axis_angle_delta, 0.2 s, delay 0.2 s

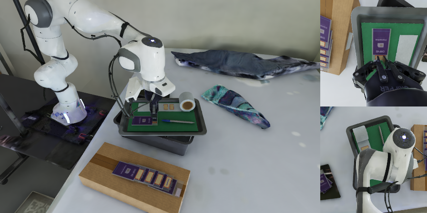R 585 -99 147, -1 1 -100, -33 95 1, 16. Camera 805 -671 714, -25 73 -64, 95 32 0

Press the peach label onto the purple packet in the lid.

position: 0.0 -0.2 -0.7; rotation: -0.91 -0.42 0.00 0.5
